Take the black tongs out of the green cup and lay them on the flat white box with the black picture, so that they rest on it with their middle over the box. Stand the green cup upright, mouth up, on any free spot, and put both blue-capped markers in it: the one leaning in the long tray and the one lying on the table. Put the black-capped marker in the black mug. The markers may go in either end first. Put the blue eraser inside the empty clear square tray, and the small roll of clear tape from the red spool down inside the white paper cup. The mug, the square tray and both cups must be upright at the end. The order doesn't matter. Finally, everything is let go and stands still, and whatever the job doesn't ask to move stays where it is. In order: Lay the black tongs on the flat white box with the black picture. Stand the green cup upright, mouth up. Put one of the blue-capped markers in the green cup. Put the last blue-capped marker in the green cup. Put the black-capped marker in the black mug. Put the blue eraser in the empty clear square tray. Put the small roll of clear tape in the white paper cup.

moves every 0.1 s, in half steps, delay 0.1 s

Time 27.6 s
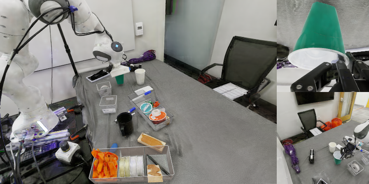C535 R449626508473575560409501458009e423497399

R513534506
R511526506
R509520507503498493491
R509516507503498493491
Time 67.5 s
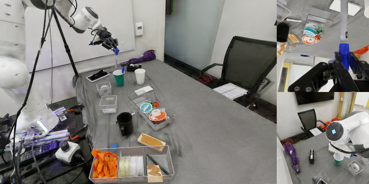C535 R465581498556566450566501575018e398490426

R506620511
R506638513
R504646516
R503636518
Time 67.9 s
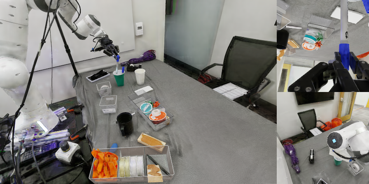C535 R465597497555567450566502575018e401494429

R501622518
R501600518
R501584518
R501566518
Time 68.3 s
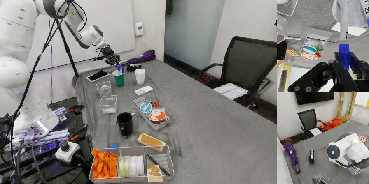C535 R465613496555567450566502575018e405500434

R503554518
R503538518
R505526518
R505518520501500496514
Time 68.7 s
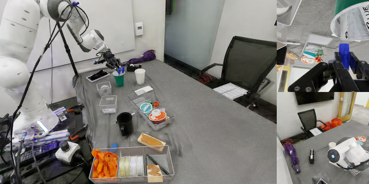C535 R464618496555567449566502575018e407502435

R505514520501500496514
R503514520501500496514
R503514518502500498507
R502512514
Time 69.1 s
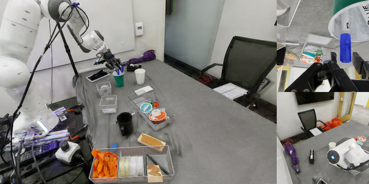C535 R464619497556566450566501575032e407503436

R503508510
R505502503
hold
hold
